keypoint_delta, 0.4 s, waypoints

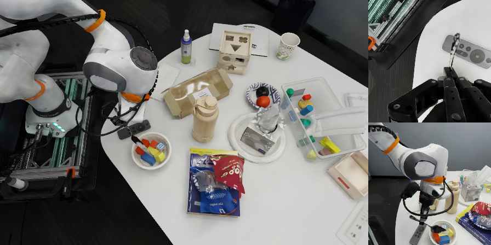R -214 751 395, -35 94 -1, 65 25 72, 2. Camera 918, 0 88 47, 100 0 0

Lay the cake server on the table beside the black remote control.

R514542676560509453554507447
